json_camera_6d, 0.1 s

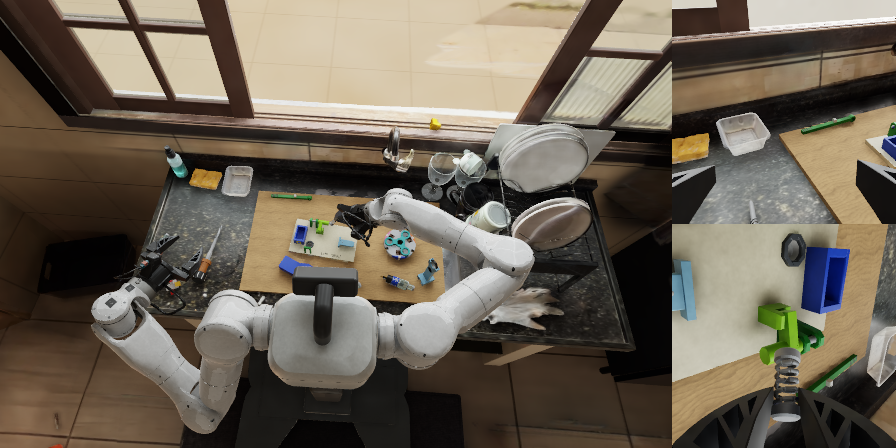R 10 -23 1252, -65 9 76, -72 -40 -57, 15. L -424 60 1087, 42 -63 65, 90 40 -19, 90. Camera 1209, 1 -47 -88
{"right": {"position": [0.010, -0.023, 1.252], "rotation": [-0.250, 0.911, -0.328, -0.720, -0.402, -0.566], "gripper": 0.015}, "left": {"position": [-0.424, 0.060, 1.087], "rotation": [0.147, -0.665, -0.733, 0.895, 0.405, -0.188], "gripper": 0.090}}

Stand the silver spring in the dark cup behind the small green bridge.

{"right": {"position": [-0.004, -0.016, 1.246], "rotation": [-0.118, 0.965, -0.235, -0.750, -0.242, -0.616], "gripper": 0.000}, "left": {"position": [-0.424, 0.060, 1.087], "rotation": [0.147, -0.665, -0.733, 0.895, 0.405, -0.188], "gripper": 0.090}}
